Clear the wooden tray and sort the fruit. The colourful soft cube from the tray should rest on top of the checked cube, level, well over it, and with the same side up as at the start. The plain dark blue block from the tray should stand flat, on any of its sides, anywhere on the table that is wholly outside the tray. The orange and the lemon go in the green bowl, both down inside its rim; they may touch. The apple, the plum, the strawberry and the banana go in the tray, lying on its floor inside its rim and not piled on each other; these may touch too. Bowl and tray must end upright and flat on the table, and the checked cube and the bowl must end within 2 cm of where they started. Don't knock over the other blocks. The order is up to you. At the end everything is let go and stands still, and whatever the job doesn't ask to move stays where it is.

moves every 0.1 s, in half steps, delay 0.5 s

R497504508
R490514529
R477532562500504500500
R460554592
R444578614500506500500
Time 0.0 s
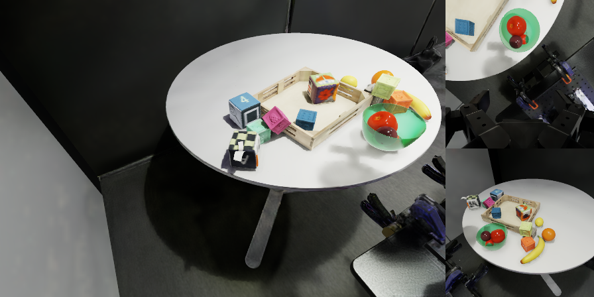C546 R600541350499600500596500474085

R428602623500506500500
R416626625499508498500
R403648618497508499500
R396666603497508499500
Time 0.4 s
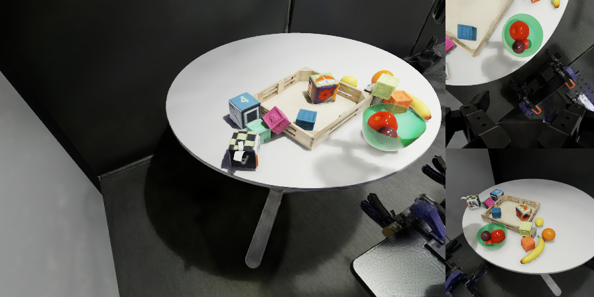C546 R596545360499600500596501471085

R393676582500508500500
R398676560500508500500
R408668540500508500500
R423648524
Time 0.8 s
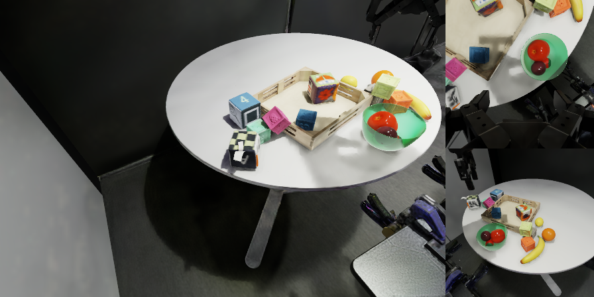C546 R582567383500600500594500467085

R440616509499504498500
R462572500
R483534497
R494510496
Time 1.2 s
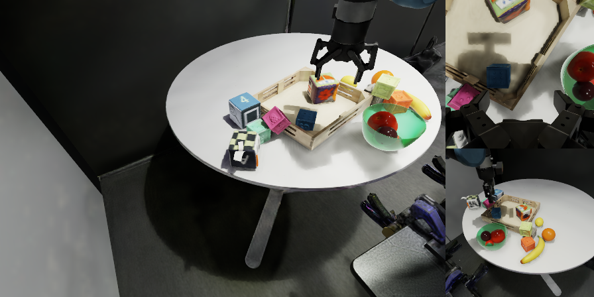C546 R564598397500600500592500462085

R498504496
R498502496
R498502496
R498502496
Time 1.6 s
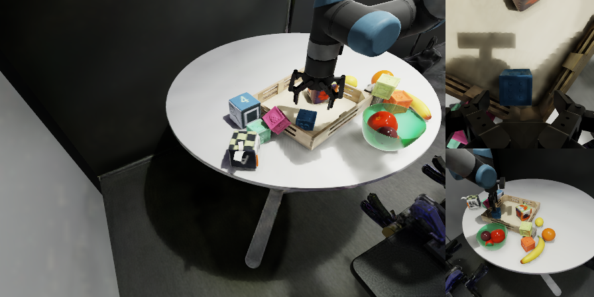C546 R556614398500600500592500460085

R498502496
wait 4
R502514499500500500489
R500526500500498500489
R500522500500498500491
R500520500
R500524500
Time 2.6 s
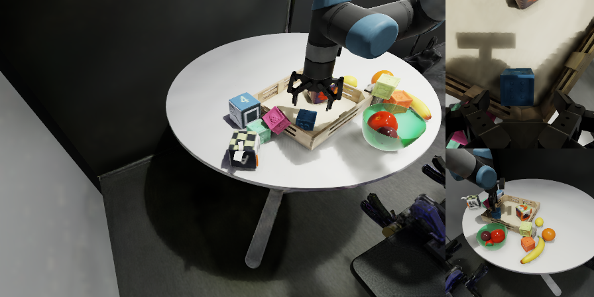C546 R555614398500600500592500460085

R500532500
R502532499
R502526499
R502524499
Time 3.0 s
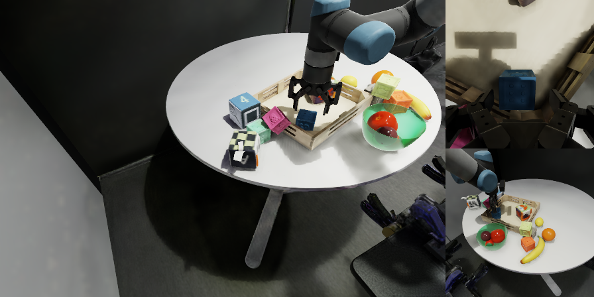C546 R555618398500600500592500461074

R501520502
R500520500
R500514500
R501510502
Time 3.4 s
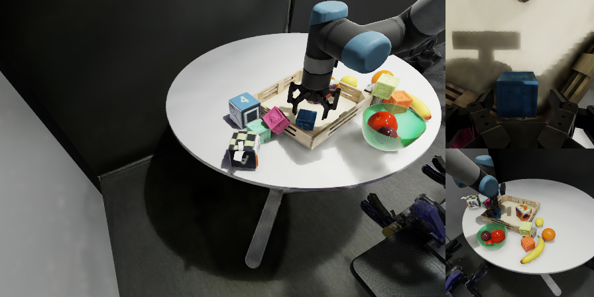C546 R555623398500600500592500461074

R501504502
hold
R501498502500500500460
R501496502500500500460
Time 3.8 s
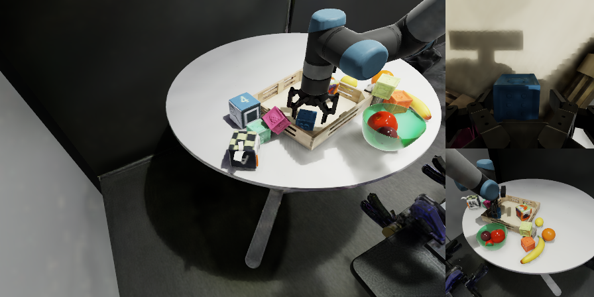C546 R555627398500600500592500461074

R501496502500500500460
R501496502501500502460
R501496502501500502460
R501496502501500502460
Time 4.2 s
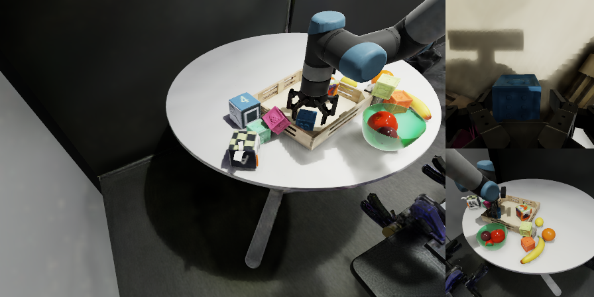C546 R555627398500600500592500461072

R501496502500500500460
R501496502
R502498504
R502498504
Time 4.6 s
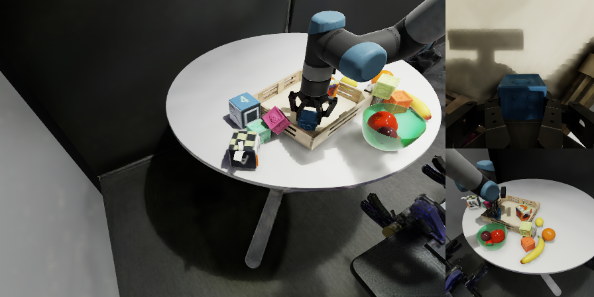C546 R555627398500600500592500461044

R501498502
R501484502
R501470502
R503430501
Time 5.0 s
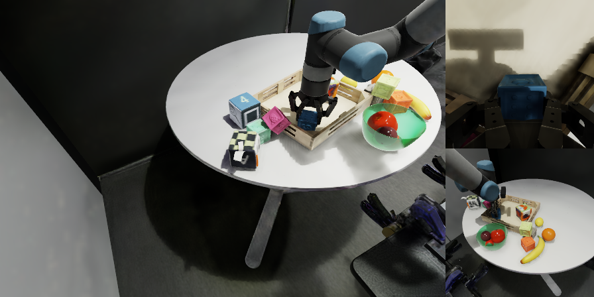C546 R555627398500600500592500461044

R504402498
R511386481500498500490
R519394462500496500490
R530410437500492500490
R536422423501492502490
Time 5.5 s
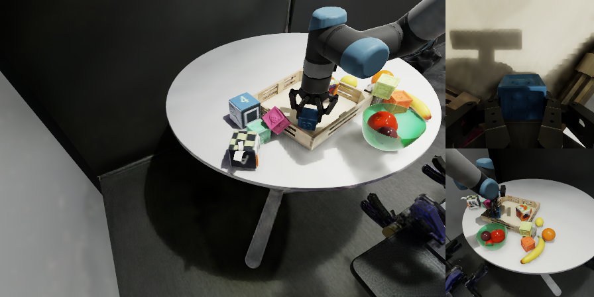C546 R555620397500600499592500461044

R528456447
R514482478
R503502501
hold
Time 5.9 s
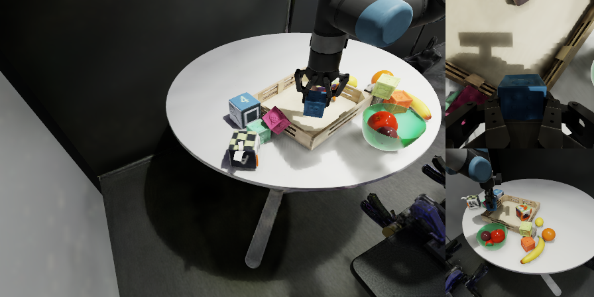C546 R558603391500600499593500464044

hold
hold
hold
hold
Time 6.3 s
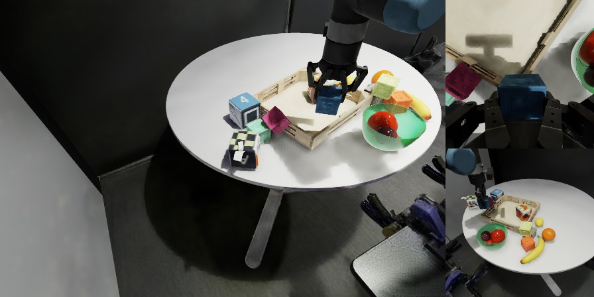C546 R561597384499600500594500466044

R507514488
R523542456500498500490
R540574412
R551588384502496499490
R550578383
R537550416
R518520460
R505502491
hold
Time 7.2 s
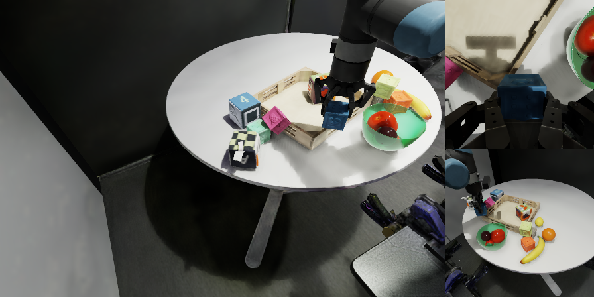C546 R567609371500600499594500467044

hold
hold
hold
hold
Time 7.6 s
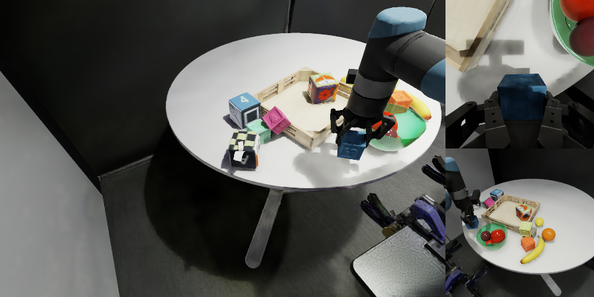C546 R572615360500600500595500468044

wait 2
R500512500
R500524500
R500522500
R500522500
R500526500
R499536498
R501536497
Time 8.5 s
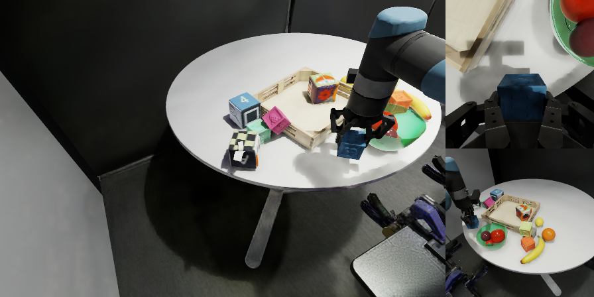C546 R572617360500600500595500468044

R501536497
R499530498
R500524500
R500516500
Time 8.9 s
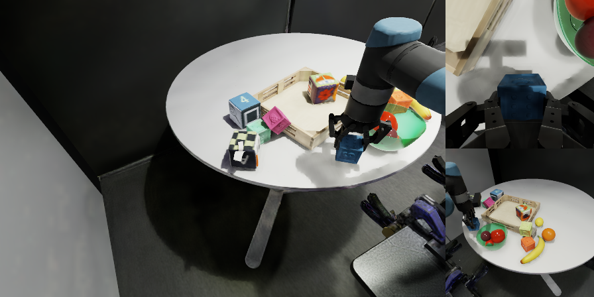C546 R571621360500600501595500468044

R499510498
R499506498
R499504498
R499504498498500501523
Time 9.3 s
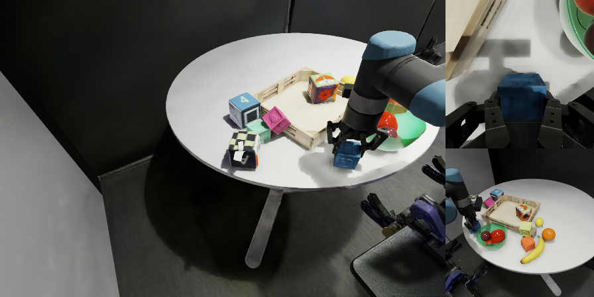C546 R572626360500600500595500468044

R499504498498500501523
R499504498500500500523
R500502500499498498516
hold
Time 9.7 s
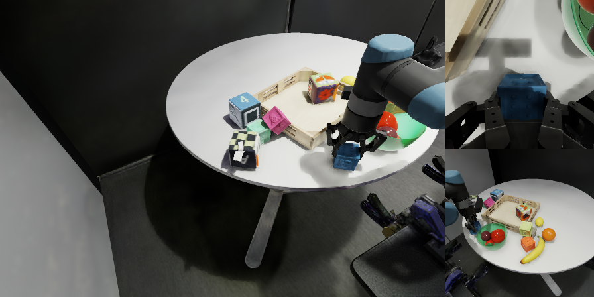C546 R572627360500600500595500468044

hold
hold
hold
hold
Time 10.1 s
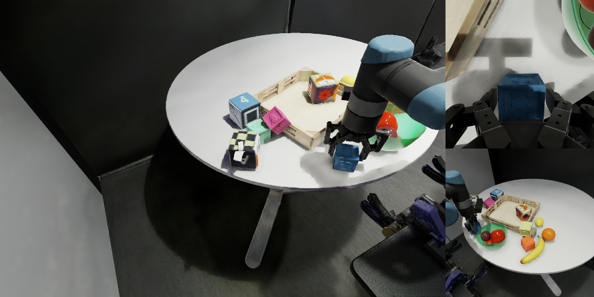C546 R572628360500600500595500468067

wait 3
R498484501
R498468501
R501436524501516502500
R504416549503532501500
R506412581503544501517
R508424594502544499517
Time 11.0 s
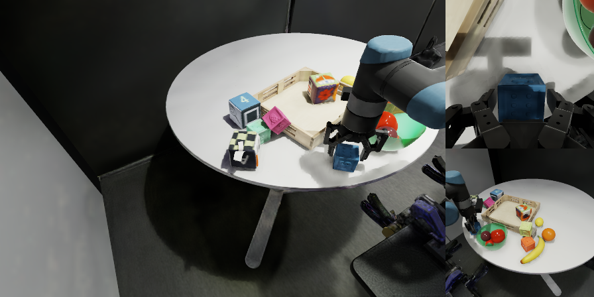C546 R572626360500600499595499469067

R507456565500528500515
R506480531500514500500
R504496505
R505496506
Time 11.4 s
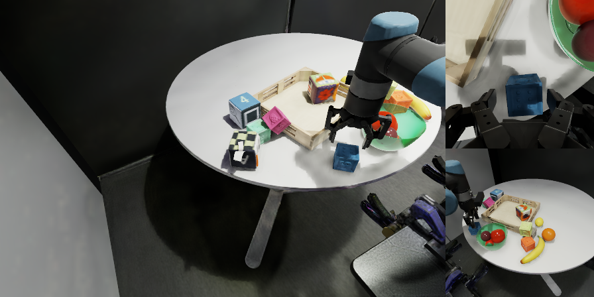C546 R572614366500600500589500454069

R504496505
R504496505
R504498503
R504498503
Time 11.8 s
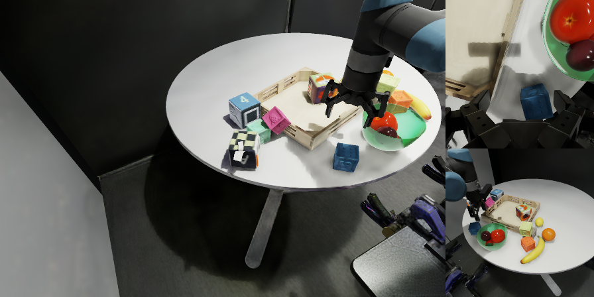C546 R572609374500600499583499444084

hold
hold
hold
hold
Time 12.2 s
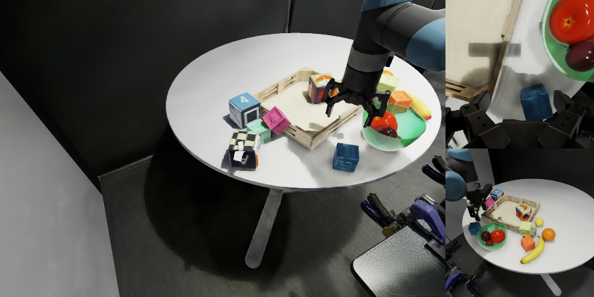C546 R572609375500600499582500443084

R499498512500504500500
R497496539500514500500
R496496580500528500500
R498496616500542500500
R500496642500554500500
R505498658500560500500
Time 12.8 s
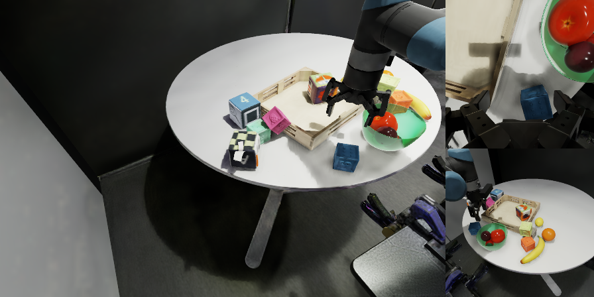C546 R573609375500600500582500443084

R510502664500564500500
R516506659498562501500
R518510644497560499500
R521512621497552499500
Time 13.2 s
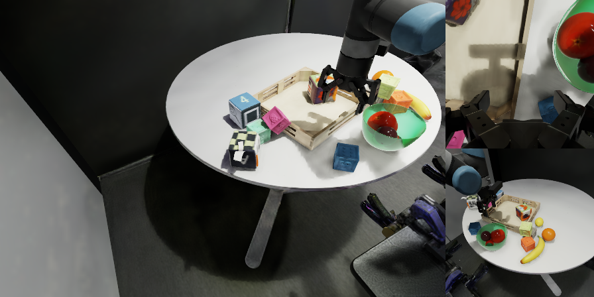C546 R572607394500600500566500425084

R518514593499540498500
R513512558500524500500
R506510526500512500500
R503506505
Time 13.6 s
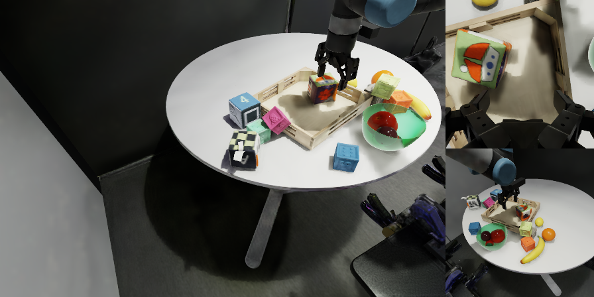C546 R574607423500600500532500405084

R501506497
R501506497
R501506497
R499506498
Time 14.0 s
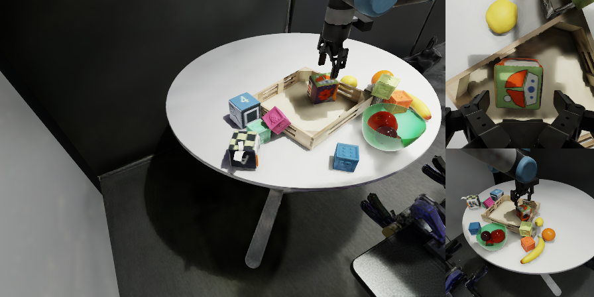C546 R577608437500600501514501401084

R500504500
hold
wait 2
R498512501
R499524503
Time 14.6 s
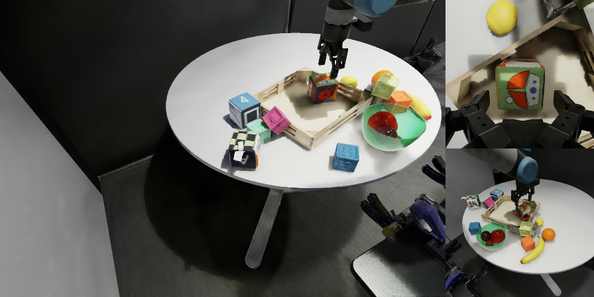C546 R577608436500600500513500401084

R499522503
R498522501
R499526498
R499534498
R498534496
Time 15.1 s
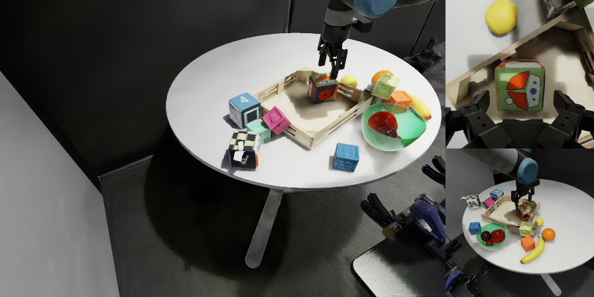C546 R577611437500600500513500401084

R499534498
R499532498
R499526498
R498522496
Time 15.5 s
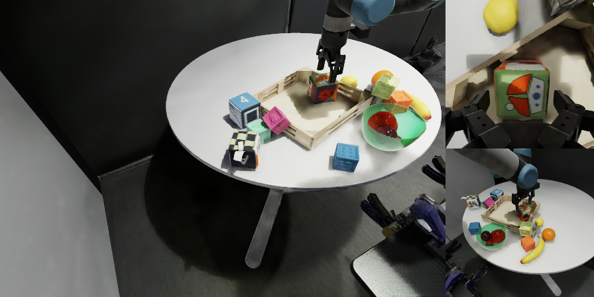C546 R577615437500600500513500401084

R498514496
R498510496
R499506498
R499504498
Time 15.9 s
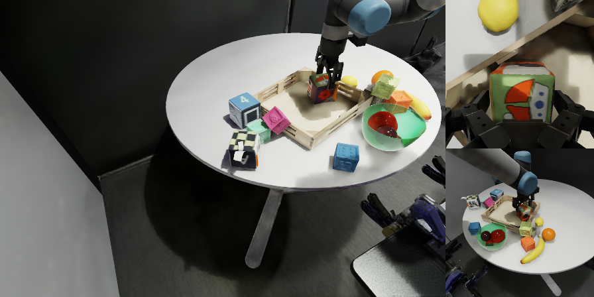C546 R577620437500600500513500401084

R499502498498500501467
R499498498500500500467
R499498498500500500460
R499498498500498500460
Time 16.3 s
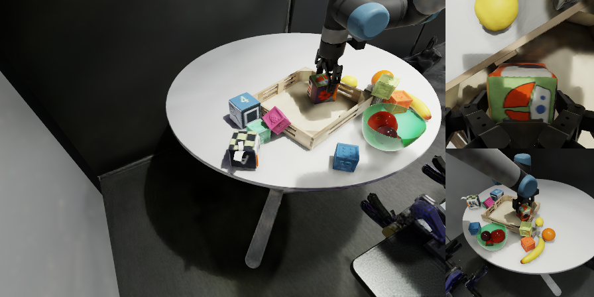C546 R577622437500600500513500401084

R497498499500498500460
R497498499500500500460
R498498501500500500460
hold
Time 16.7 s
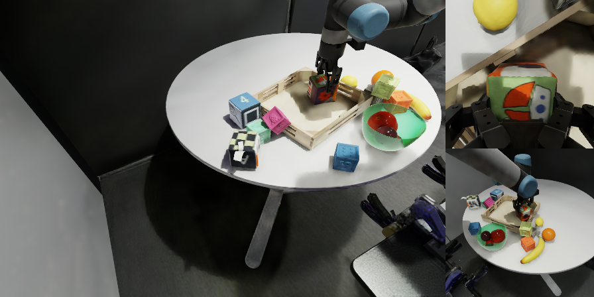C546 R577622437500600500513500401065

hold
hold
hold
R500484500
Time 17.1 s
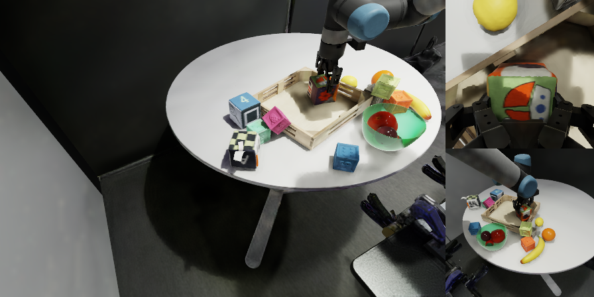C546 R577622437500600500513500401065

R500470500
R497430499
R495400498
R480386485500486500490
R464392471502472499490
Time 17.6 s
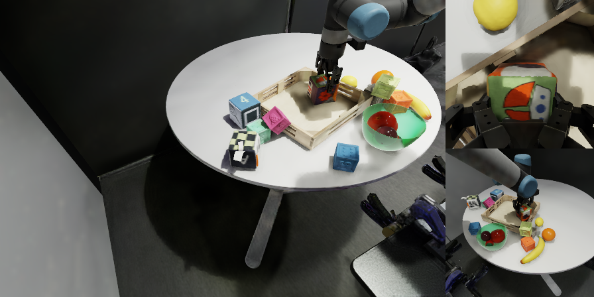C546 R577622437500600500513500401065

R443410452502458499490
R432420442503456501490
R451456457500470500490
R477480480500488500490
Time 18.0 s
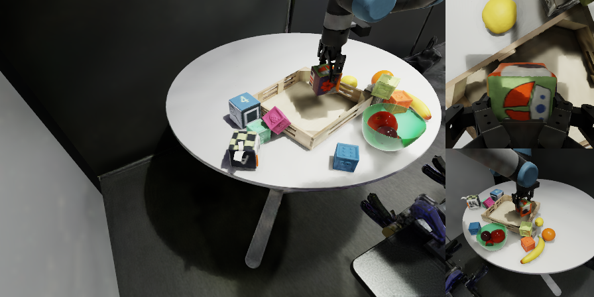C546 R575605435500600499518499402065

hold
hold
hold
R478500486500492500490
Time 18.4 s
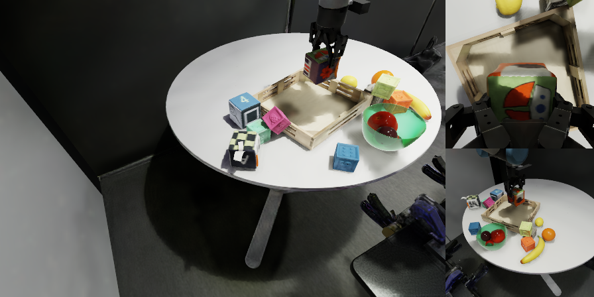C546 R566592427500600500539500408065

R423500455500470500490
R354500408500442500490
R296500358500418500490
R277500319500404500490
R284500295500400500490
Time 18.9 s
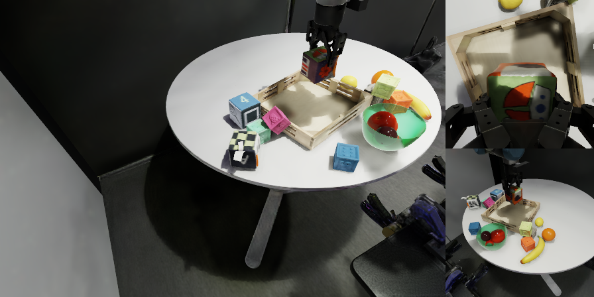C546 R565592426500600500540500408065

R314498294500406500490
R359498322500424500490
R413498380501450502490
R462500445501478502490
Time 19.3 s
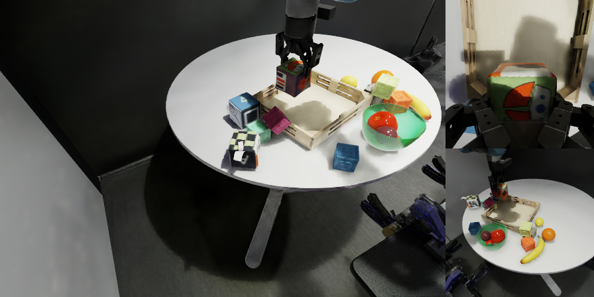C546 R533593404500600500576499435066

R491500486500494500490
hold
hold
hold
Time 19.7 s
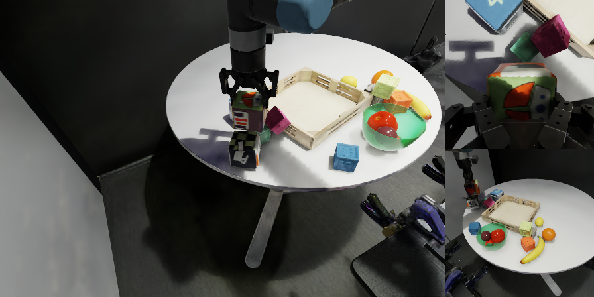C546 R505593371500600500598500480065

hold
R499512498
R500524500
R500534500
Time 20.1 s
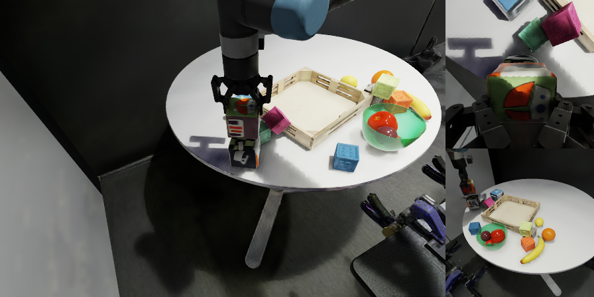C546 R504593370500600500598500483066

R500536500
R502536499
R502530499
R502524499
R502516499
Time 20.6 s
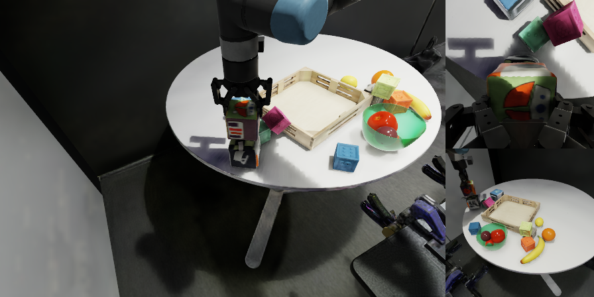C546 R504595370500600500599500483066

R502514499
R502510499
R502508499
R503506496500500500519
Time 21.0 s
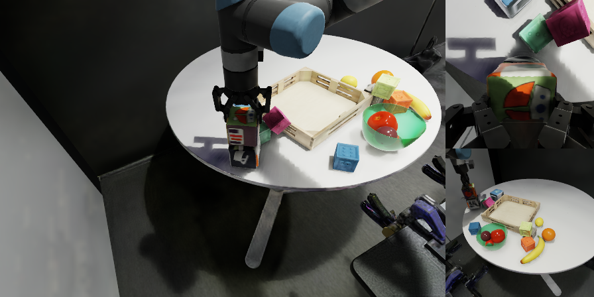C546 R503600370500600500599500483066

R503506496500500500519
R502504499500500500519
R500500500500500500512
hold
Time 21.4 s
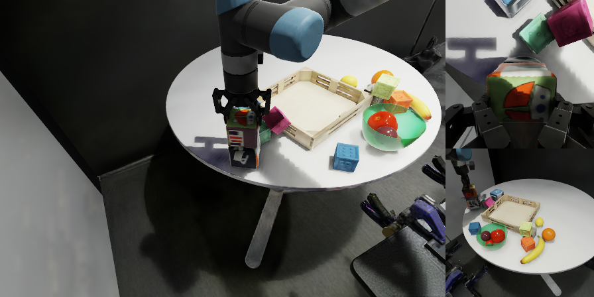C546 R503601370500600500599500483066

hold
hold
hold
hold
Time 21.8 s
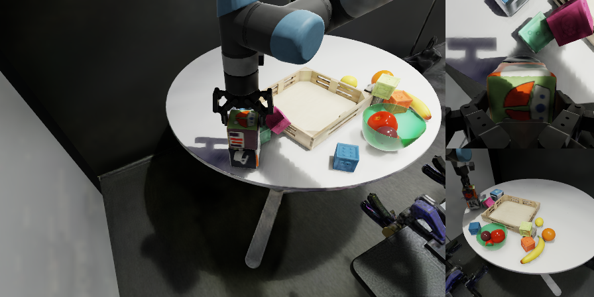C546 R504602369500600500599500483084

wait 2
R500484500
R500468500
R504432500
R508408503500502500500
R530398503497510504500
R550408507494518505500
R574422506493524508481
R581430507492524506481
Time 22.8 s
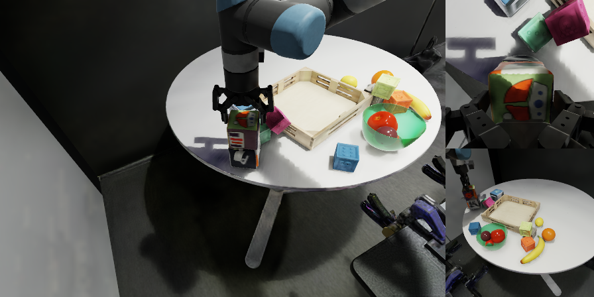C546 R504597369500600500599499483084

R559458507495516504484
R528480507496506502500
R505498506
R505498506
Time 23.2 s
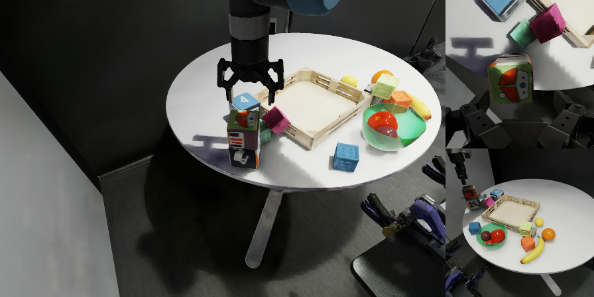C546 R513580369497600496596502473074

R505498506
R505498506
R503498505
hold
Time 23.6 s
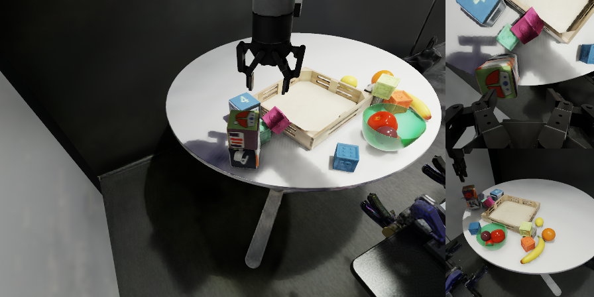C546 R518576369496600494595502469066

hold
hold
hold
R514506506
